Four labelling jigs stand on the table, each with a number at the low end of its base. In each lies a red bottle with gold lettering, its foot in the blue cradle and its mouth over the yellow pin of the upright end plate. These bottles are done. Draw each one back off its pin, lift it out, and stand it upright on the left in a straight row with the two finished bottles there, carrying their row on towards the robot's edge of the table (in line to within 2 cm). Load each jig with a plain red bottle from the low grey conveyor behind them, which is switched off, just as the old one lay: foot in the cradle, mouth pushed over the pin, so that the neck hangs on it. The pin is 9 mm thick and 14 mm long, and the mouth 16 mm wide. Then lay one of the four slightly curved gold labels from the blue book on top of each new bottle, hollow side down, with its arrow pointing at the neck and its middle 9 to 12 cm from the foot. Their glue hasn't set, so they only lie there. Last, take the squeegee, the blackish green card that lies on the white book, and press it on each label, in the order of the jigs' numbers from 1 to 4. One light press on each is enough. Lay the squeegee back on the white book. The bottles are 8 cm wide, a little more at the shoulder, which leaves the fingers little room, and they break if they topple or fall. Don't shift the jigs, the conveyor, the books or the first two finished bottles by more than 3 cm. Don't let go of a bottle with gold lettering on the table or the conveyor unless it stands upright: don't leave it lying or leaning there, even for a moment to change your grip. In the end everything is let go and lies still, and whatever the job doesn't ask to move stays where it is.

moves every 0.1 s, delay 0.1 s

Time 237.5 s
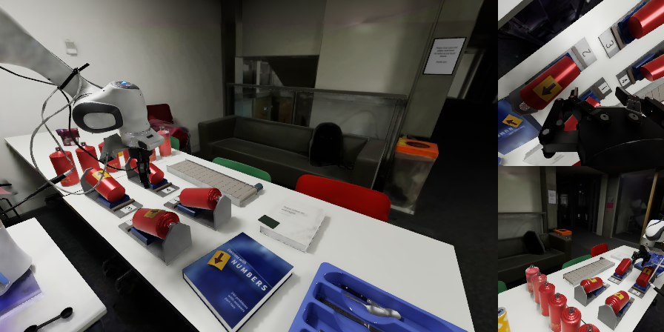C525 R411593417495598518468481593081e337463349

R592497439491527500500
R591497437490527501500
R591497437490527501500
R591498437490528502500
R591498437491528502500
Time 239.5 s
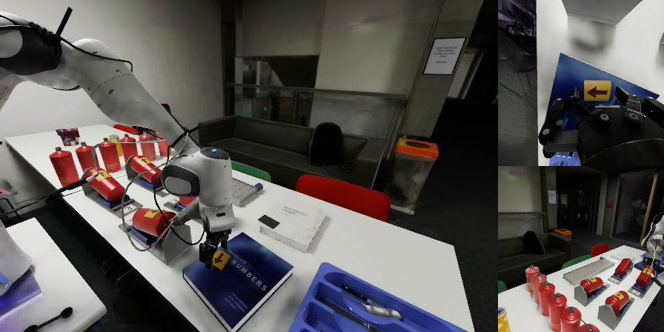C525 R478630365499600497542503591081e386493378

R504495498503501499500
R504493498503501499500
R504493499503501499500
R504493499503501499500
R504493499503501499500
R503493499
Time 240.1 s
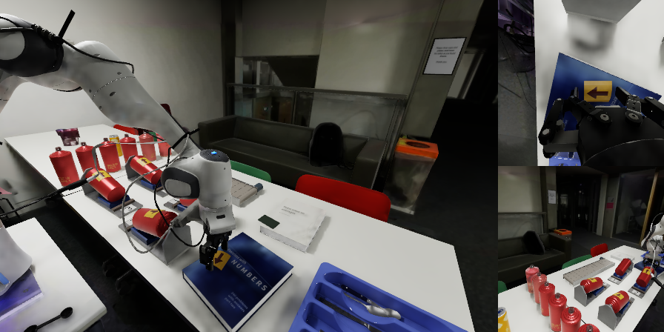C525 R478631364499600498542502591081e386494377

R502493499
R500493501
R498495502
R497497502
R495500501
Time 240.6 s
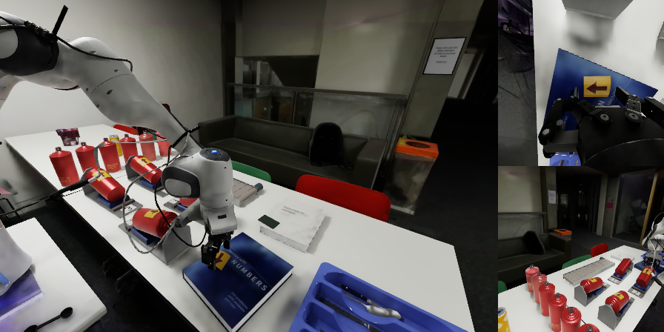C525 R480629364500600500543500590081e387493375

R495501500
R495501499
R496501499
R497500499
hold
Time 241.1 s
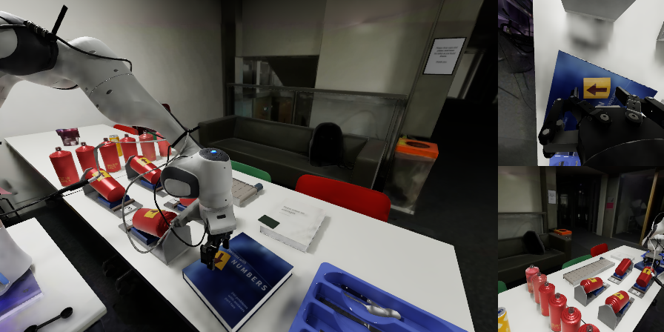C525 R479629364500600500543500591081e387493375

hold
hold
hold
R500500500499500500460
R500500500499500500460
R500500500499500500460
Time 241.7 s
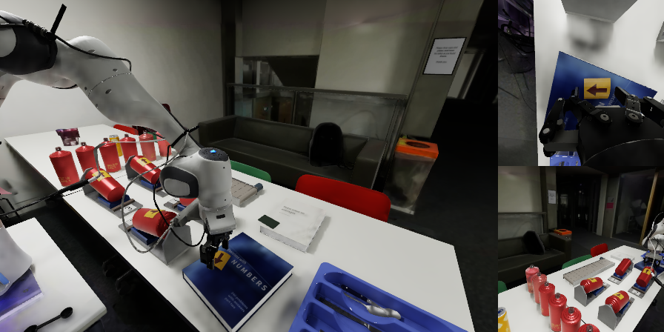C525 R478629364500600501543499590073e386492375

R500500499499500500460
R500500498499500500460
R500500498499500500460
R501500498499500500460
R501500498499500500460
